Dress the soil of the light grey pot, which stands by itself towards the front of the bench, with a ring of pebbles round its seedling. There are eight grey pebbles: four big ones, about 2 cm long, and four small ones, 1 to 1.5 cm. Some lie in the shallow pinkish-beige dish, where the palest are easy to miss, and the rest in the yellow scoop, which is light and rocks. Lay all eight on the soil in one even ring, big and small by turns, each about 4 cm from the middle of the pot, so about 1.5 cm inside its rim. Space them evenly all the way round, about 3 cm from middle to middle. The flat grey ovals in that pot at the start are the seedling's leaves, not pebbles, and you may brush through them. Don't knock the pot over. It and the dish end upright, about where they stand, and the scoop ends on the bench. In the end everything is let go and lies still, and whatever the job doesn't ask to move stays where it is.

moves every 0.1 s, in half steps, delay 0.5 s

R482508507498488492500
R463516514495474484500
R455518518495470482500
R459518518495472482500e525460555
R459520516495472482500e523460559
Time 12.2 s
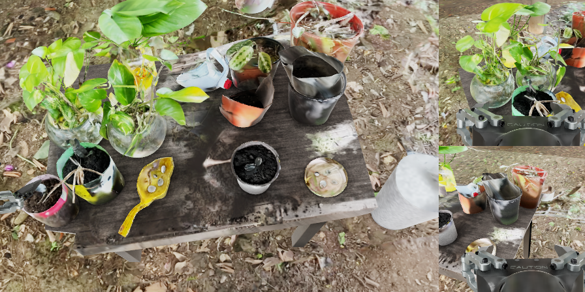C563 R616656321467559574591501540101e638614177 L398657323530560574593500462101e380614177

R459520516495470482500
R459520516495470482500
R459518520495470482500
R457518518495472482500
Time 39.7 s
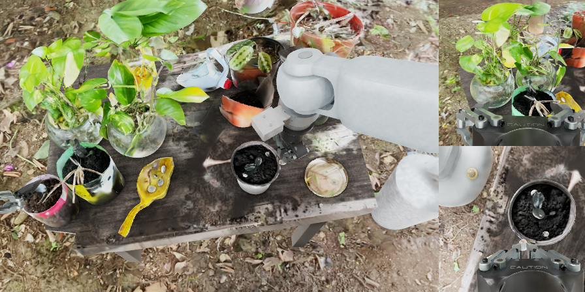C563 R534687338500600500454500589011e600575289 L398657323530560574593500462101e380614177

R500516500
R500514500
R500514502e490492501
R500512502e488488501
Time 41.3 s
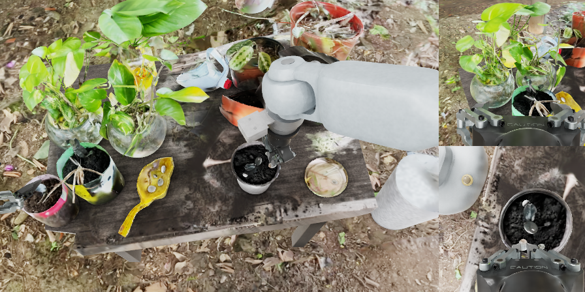C563 R530692339500600500459500591012e593575292 L398657323530560574593500462101e380614177

hold
R498482498
R498466500
R526464501500512500500
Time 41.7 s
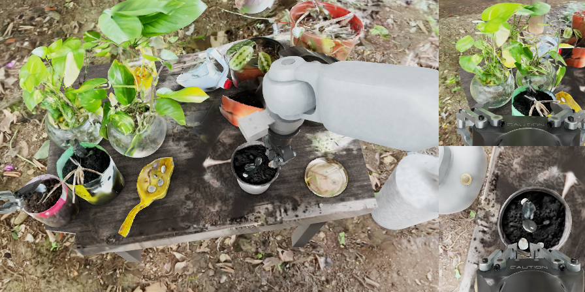C563 R530692339500600501459499591022e594575291 L398657323530560574593500462101e380614177

R554472497500524500500
R564480495500526500500
R562490493500524500500e536476470
R568498493500524500500e534476468
R576502494500524498500
R546502496500514500500
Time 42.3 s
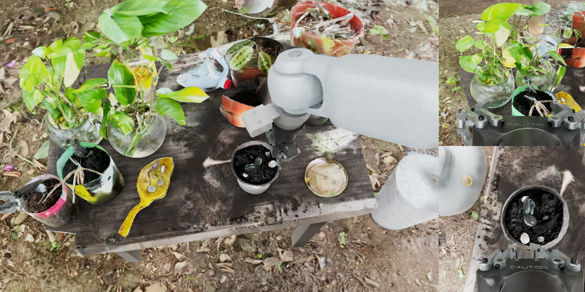C563 R534687339500600500464500593022e596572289 L398657323530560574593500462101e380614177

R542508494500514500500
R556514495500522500500e521486477
R572518494500526500500e523484473
R546508496500514498500
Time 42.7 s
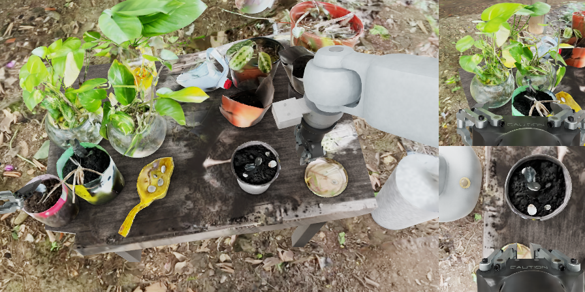C563 R547685338500600500482500598022e605569283 L398657323530560574593500462101e380614177

R538522496500516498500
R544540496500522500500
R553550491498524500500e508504496
R534532494498516500500e490486501
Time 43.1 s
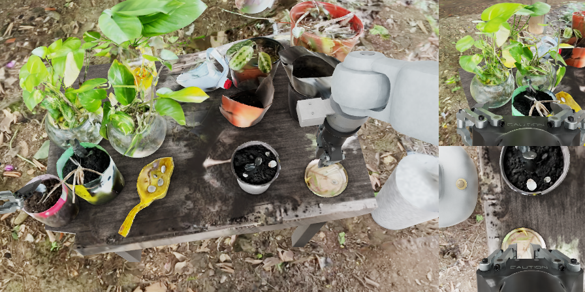C563 R558687337499600500496500600022e611569279 L398657323530560574593500462101e380614177

R520524501500510498500
R512530505502512498500
R510534499500512498500
R506528498500510500500e475488515
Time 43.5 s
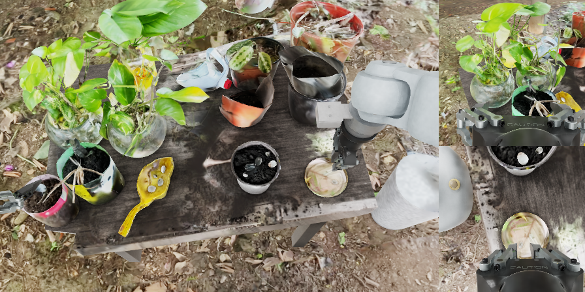C563 R567693336499600501510499600022e614570276 L398657323530560574593500462101e380614177

R504520502500508500500e467478516
R514514503500504496500
R510512504500506500500
R506514500e475488513
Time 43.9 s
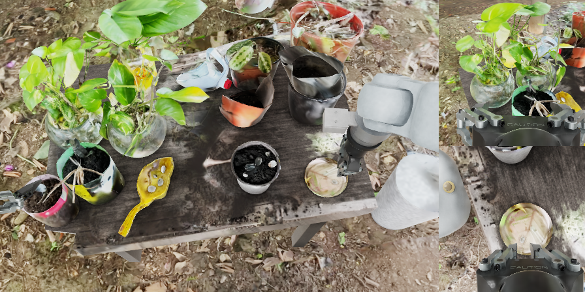C563 R571700336500600501519499598022e613570277 L398657323530560574593500462101e380614177

R506516500500506500500e467482514
R510512504500504496500
R506506504
R502502502
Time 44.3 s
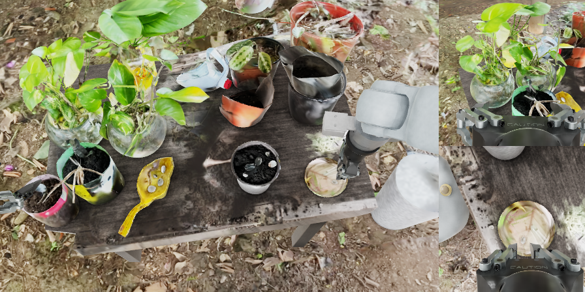C563 R572704335500600501524499597022e610569279 L398657323530560574593500462101e380614177

hold
hold
R502514502
R502526502
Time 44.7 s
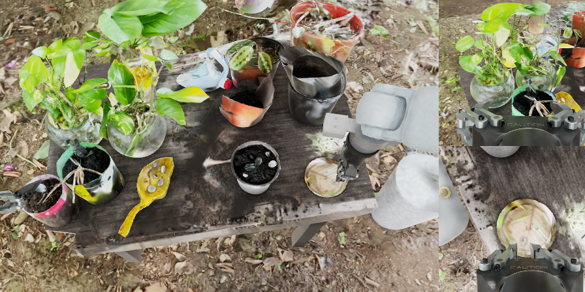C563 R572706335499600500527500596022e606567281 L398657323530560574593500462101e380614177

R500526498
R498520500e471492515
R498516502e465486516
R506512504
R504512504
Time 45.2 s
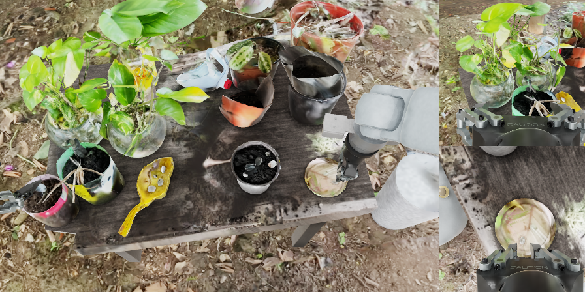C563 R573708336500600501527499596022e605568282 L398657323530560574593500462101e380614177

R500514500
R498512500e477494511
R498506502e478490509
R504500502
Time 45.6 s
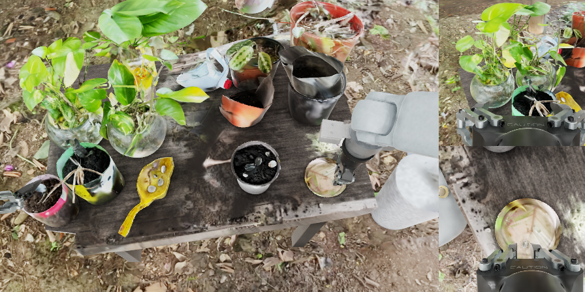C563 R573713335500600500527500596022e601568285 L398657323530560574593500462101e380614177

R502498504
R500498504
R500498502
R498498502
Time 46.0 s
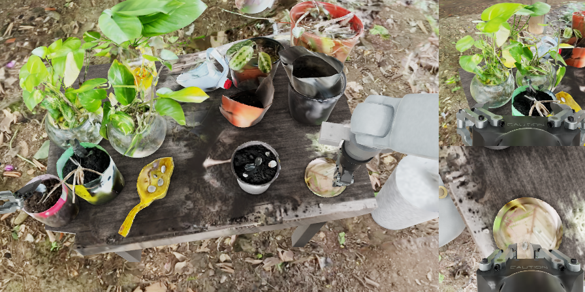C563 R573715335500600500528500596022e599569286 L398657323530560574593500462101e380614177

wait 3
R500498500500500500478
R500500500500500500478
R500500500500500500488
hold
hold
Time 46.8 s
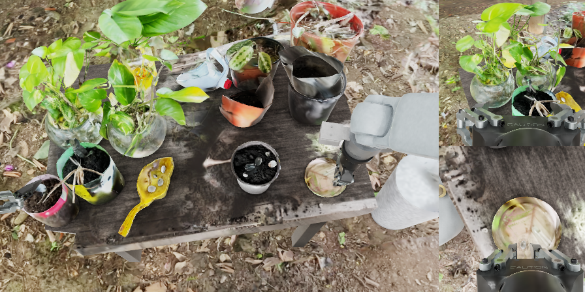C563 R573715336500600500527500596022e598568287 L398657323530560574593500462101e380614177

hold
R500478498
R500456498
R496426502502498500496
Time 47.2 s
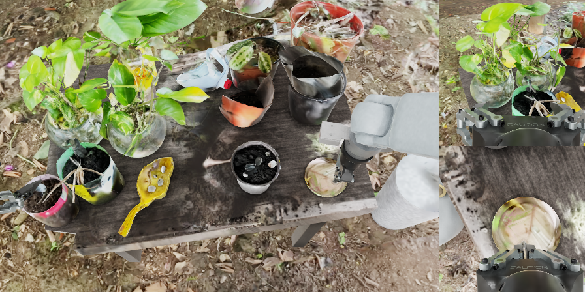C563 R573715336500600501527499596005e598568286 L398657323530560574593500462101e380614177

R490408500502494500496
R470406499500492500496e469430470
R456414498500492498496e455434476
R444438497502492498496
R438458495502494500496
R440472491500494500496
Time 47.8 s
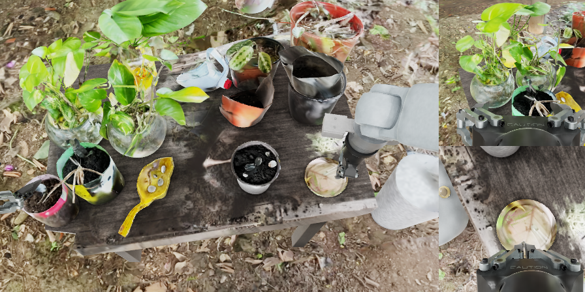C563 R572704336499600501526500597005e598561283 L398657323530560574593500462101e380614177

R438480495500494500496e450480503
R432488495500494500496e445484509
R438490495500492498496
R436494495500494498496
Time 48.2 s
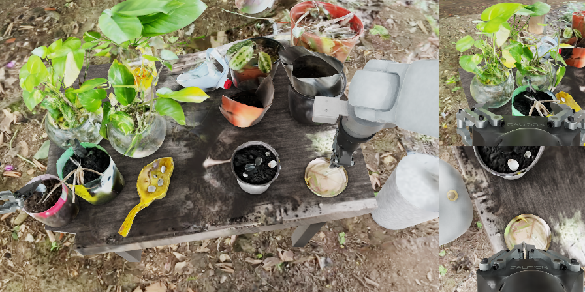C563 R563689335500600501521499598005e591550278 L398657323530560574593500462101e380614177

R430498495500494500496
R434500495500494500496
R444508497
R452512500500496500496
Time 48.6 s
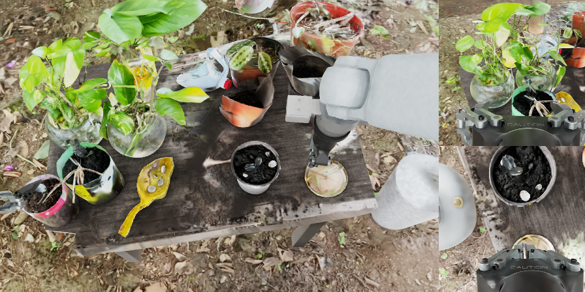C563 R549685334499600501517499598005e583547279 L398657323530560574593500462101e380614177

R460514498
R468510498500496500496
R474508499
R484506501
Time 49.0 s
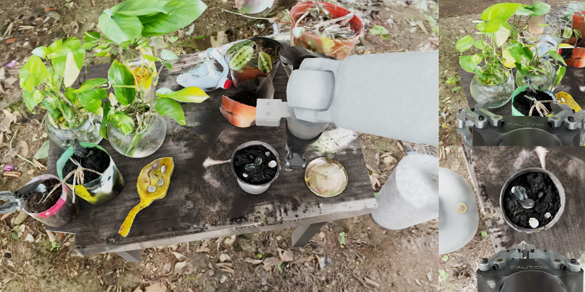C563 R536685333500600501514499599005e576547281 L398657323530560574593500462101e380614177

R494510502
R498514500
R498516500
R498514500
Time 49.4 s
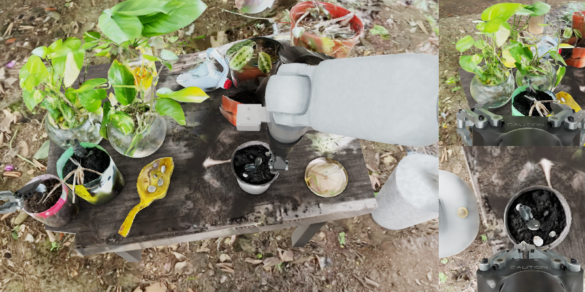C563 R529687332499600501511499599005e572549284 L398657323530560574593500462101e380614177

R500514500
R500512500
R500508500
hold
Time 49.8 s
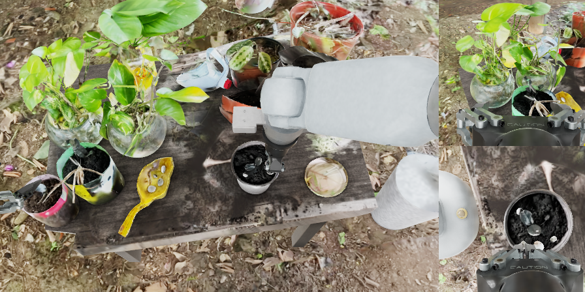C563 R527689332499600501511499599005e571550285 L398657323530560574593500462101e380614177

hold
hold
hold
hold
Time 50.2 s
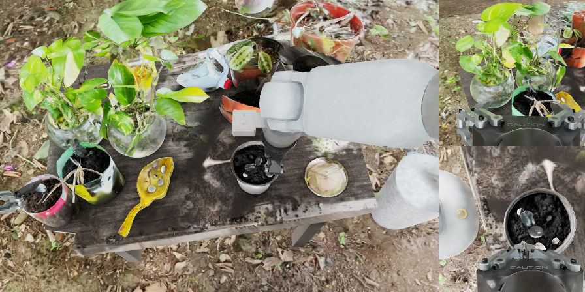C563 R527692332499600501511499599005e570551286 L398657323530560574593500462101e380614177

R500500500500500500514
R500500500500500500510
R500500500500500500506
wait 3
R500484500 L524500493498514510500
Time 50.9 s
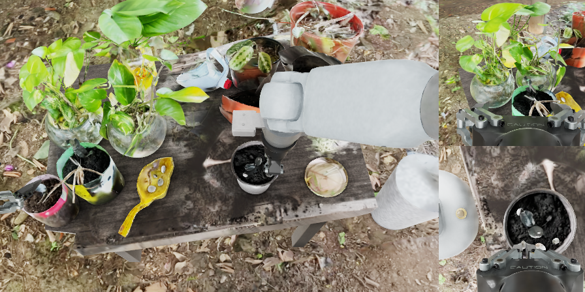C563 R527692332499600501511499599010e570552286 L398657323530560574593500462101e380614177

R500468500 L549500488495526520500
R512452501 L563496487495532522500
R524448497 L563498485495532522500e485460525
R542454496 L561498487495532522500e485460527
R552464495 L563496487495532522500
R558474493 L561496487497532522500
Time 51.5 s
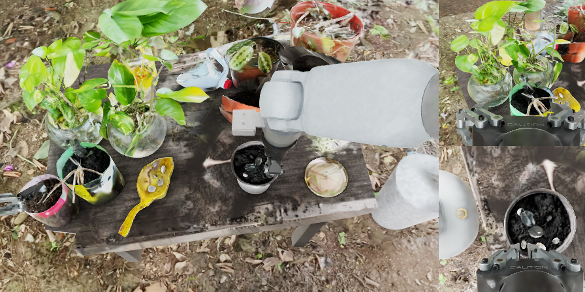C563 R527690332499600500511500599014e571550285 L401658322531563571590504456101e380613178

R559478491 L563498487495532522500
R561482489 L563498487495532522500
R561484491 L563498487495532522500
R561488491 L561498485495532520500e487484551
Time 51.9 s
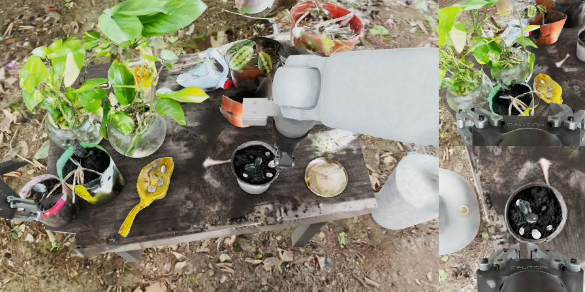C563 R533681332499600501511499599014e574545280 L413658318536571560576516437101e377607183

R563488491 L561498485495532520500e487486555
R563490489 L559498487497532522500
R561492491 L561498485497532522500
R555494491 L557498485495530520500
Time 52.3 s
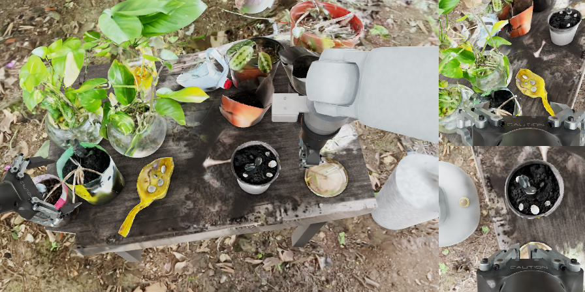C563 R545677331500600501511499599014e582541274 L426658315536579549556524420101e374604192

R546494492 L549498488495524516500
R538494492 L538498494497520514500
R522496495 L522498497500512508500
R516498495 L518496497500508506500
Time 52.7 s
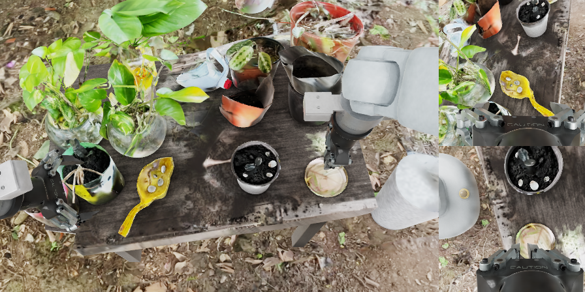C563 R558675329500600501511499599014e588539270 L437658312533587538532527409101e371603204

R518498495e502494492 L516498495500510506500
R520498495e502494492 L520498495500510506500
R516498495 L516498497500508506500
R514496497 L516500495498508506500
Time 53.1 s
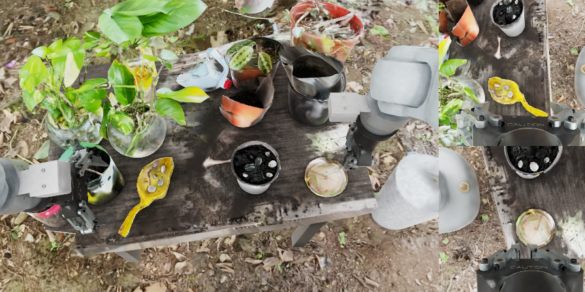C563 R567674328500600501511499599014e593539266 L446658310529591530513527405101e371603217

R514498497 L514502495498508506500
R514498497 L514502497498506506500
R512498497 L512502497498504504500
R506498498 L506502498
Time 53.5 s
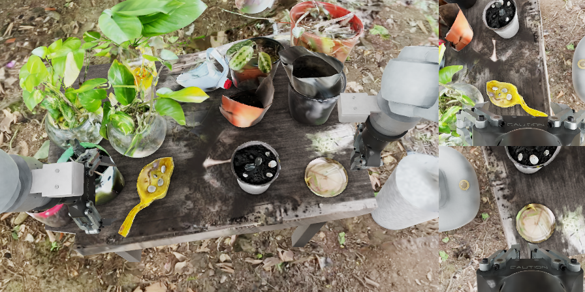C563 R570674328500600501511499599014e594538265 L449658309527592528506527404101e371602221

hold
hold
hold
hold
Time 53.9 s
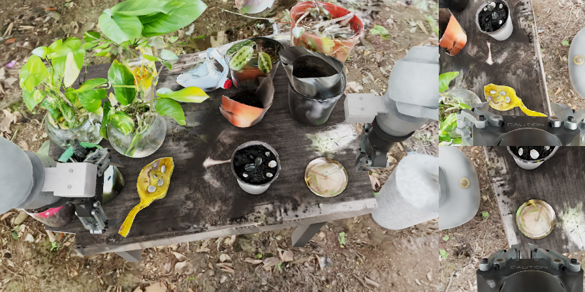C563 R573674327500600501511499599014e595538264 L452658309525593525500526403101e371601226

hold
Le500510500
Le500510500
Le500512500
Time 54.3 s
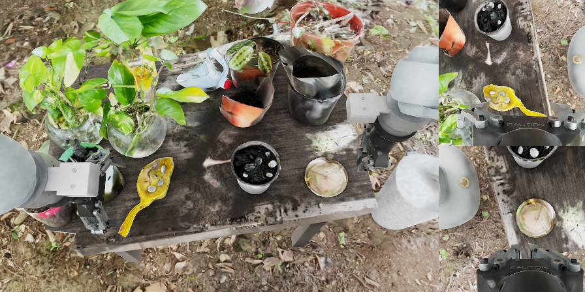C563 R574674327500600501511499599014e595538264 L452658309524594525499526403101e371599226

L501520522500510508460
L502538544499518516460
L500540548497516516460
L500542548497516514460
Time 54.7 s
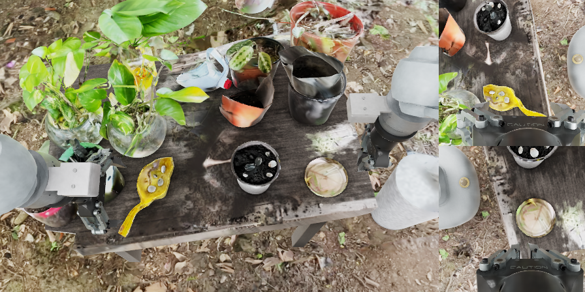C563 R574674327500600501511499599014e595538264 L452658308524594525499526403101e371599227

L499548550497520516460
L498544544497518516472e527472565
L498544544497516516487e529470564
L496550548497518518500
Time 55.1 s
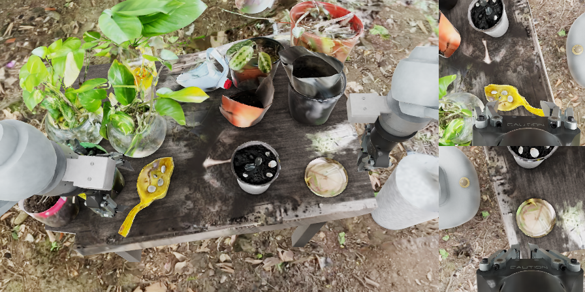C563 R574674327500600501511499599014e595538264 L453663314520595523489525404066e373596235

L496548544497516516500
L496550540497516516500
L496554542497520518500
L496552536497518516500e539484554
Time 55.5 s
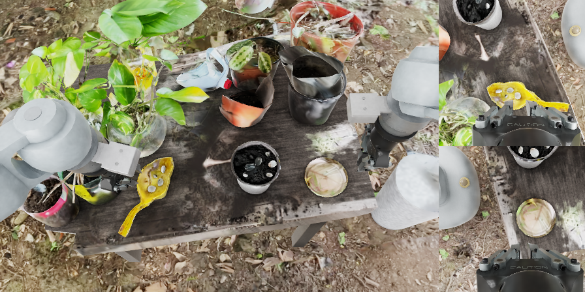C563 R574674327500600501511499599014e595538264 L454672323512598519473521406021e378593249

L494554534497516516500e542486550
L493556530497518516500
L493552526497516514500
L491530518500508510500
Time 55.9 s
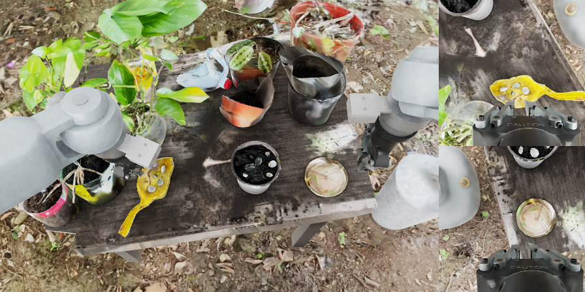C563 R574674327500600501511499599014e595538264 L454682332502599516458515410019e385591262

L493524512500506508500
L494528510500508508500
L494530506500508508500
L494522506500508508500
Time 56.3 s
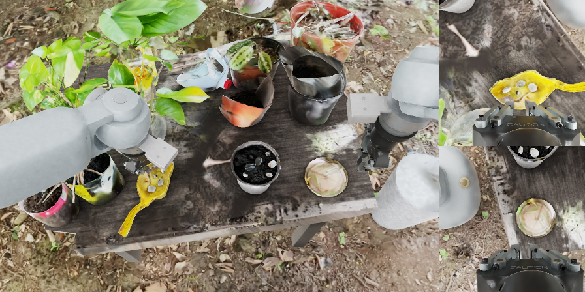C563 R574674327500600501511499599014e595538264 L454694338494599514445508417019e393590273

L494516506500506506500e515492515
L494514506500504504500
L494512506500504504500
L494512506500504506500
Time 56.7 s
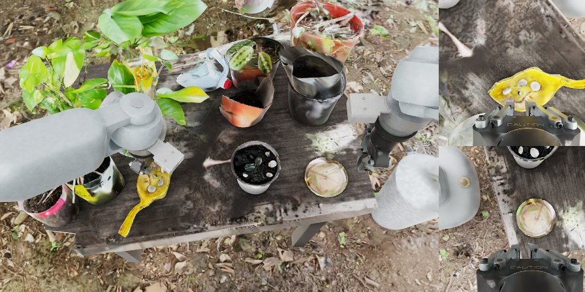C563 R574674327500600501511499599014e595538264 L454700340489598514440505420019e397591277

L494514504500504506500
L494510504
L494504504
L494500504
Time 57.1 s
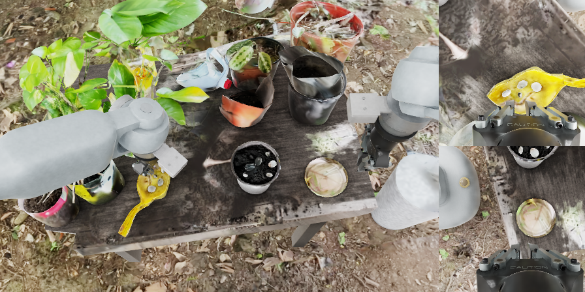C563 R574674327500600501511499599014e595538264 L454704341487598514437502423019e400591280

L494498504
L494498502
L494498502
L496498504
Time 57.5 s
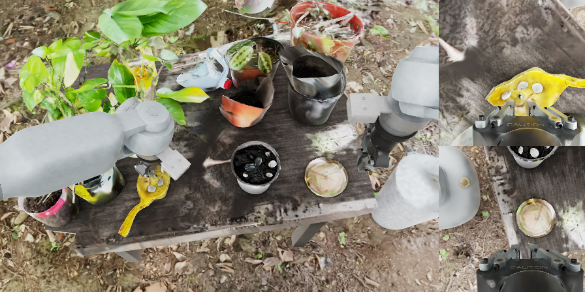C563 R574674327500600501511499599014e595538264 L454706341485598514435500424019e402592282

hold
hold
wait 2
L498514500
L496526500
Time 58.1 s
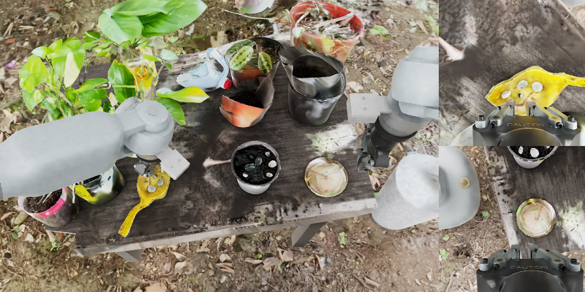C563 R574674327500600501511499599014e595538264 L453706341484598514435500424019e402592282

L494530498
L496522500
L496518500
L498516500
L498516498
L498516500
L496516500
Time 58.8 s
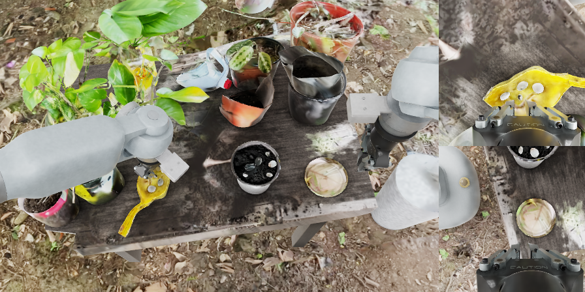C563 R574674327500600501511499599014e595538264 L453711342484598514435501424019e402594282

L498510500
L500504498
hold
hold
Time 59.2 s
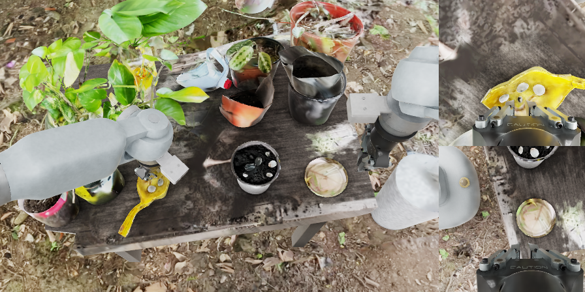C563 R574674327500600501511499599014e595538264 L452714342484598514435501424019e403595283

hold
L502502498498502500481
L502502498498502500481
L500500500500500500490
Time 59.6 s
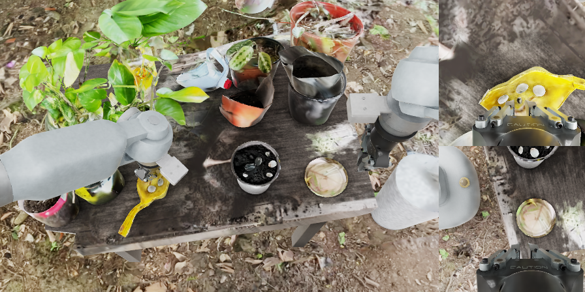C563 R574674327500600501511499599014e595538264 L452715342484598514435500424019e403596283

L498500500500500500495
L500500500500500500495
L500500498500500500495
L502478496
L506456494
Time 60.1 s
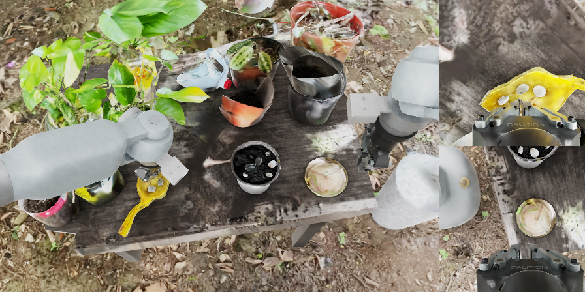C563 R574674327500600501511499599014e595538264 L452715342484598514434500425006e403596283

L514424499
L520406501500504498495
L540404506
L556412505500504500495
L568438505
L570458509502504498495e547462524
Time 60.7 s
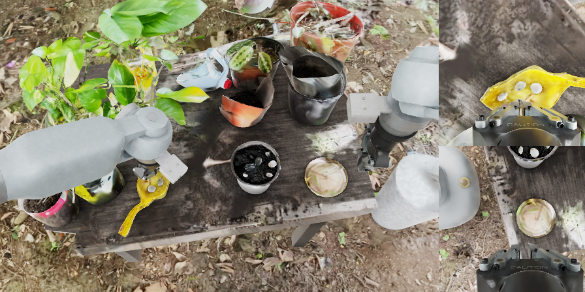C563 R574674327500600501511499599014e595538264 L452709341484598513434499424006e402593282

L562472507e549462524
L561478513
L566490509500502500495
L568492509
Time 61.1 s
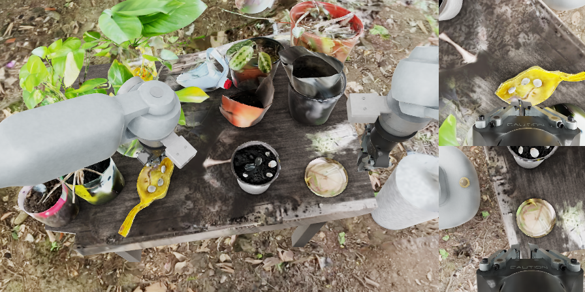C563 R574674327500600501511499599014e595538264 L460691341484598514433499426006e405585282

L568494509500502500495e561484525
L572496510e567480525
L567496513502502500495
L566498511502502500495
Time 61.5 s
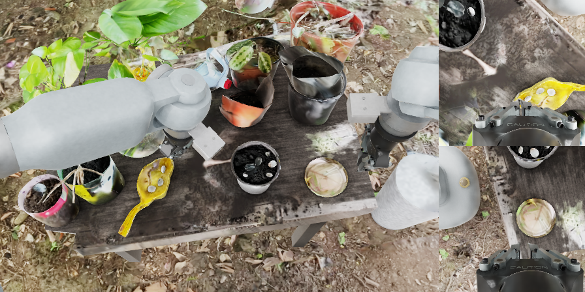C563 R574674327500600501511499599014e595538264 L474686343485598514431500427006e415579287

L570498509
L572498508500502500495
L562504509
L552508509500502498495
